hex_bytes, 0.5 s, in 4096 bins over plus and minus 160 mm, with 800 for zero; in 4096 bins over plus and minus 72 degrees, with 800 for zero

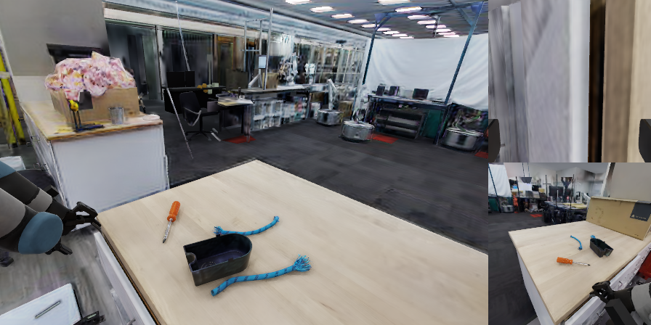R -441 496 554, 34 88 34, 63 -48 61, 85. Camera 512, 2 39 92, 100 -5 0

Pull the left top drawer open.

7FC7FA804800800800003
